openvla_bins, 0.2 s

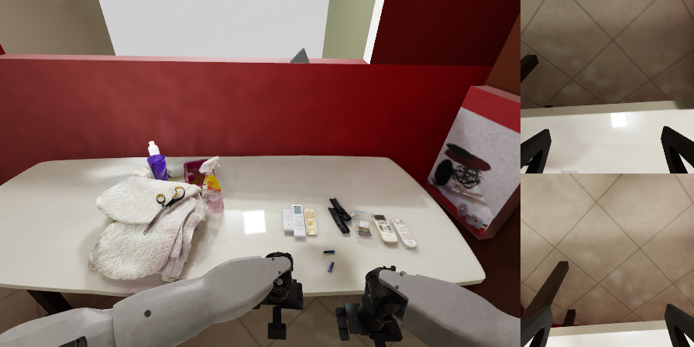R 250 402 636, 1 82 58, -100 -2 4, 89. L 45 364 722, 2 70 71, -100 -2 4, 89. Base. Head 0 36. Camera 840, 0 -82 -58

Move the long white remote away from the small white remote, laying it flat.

128 128 128 128 128 128 253 128 128 128 128 128 128 252 136 126 128 128 128
